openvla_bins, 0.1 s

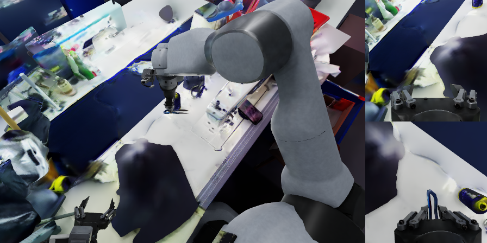R -52 -51 826, 0 48 88, 7 -87 48, 21. L -286 270 626, -19 -26 95, 95 18 24, 76. Camera 852, 0 -48 -88

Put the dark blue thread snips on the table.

123 136 138 127 126 125 0 134 131 128 122 129 134 197
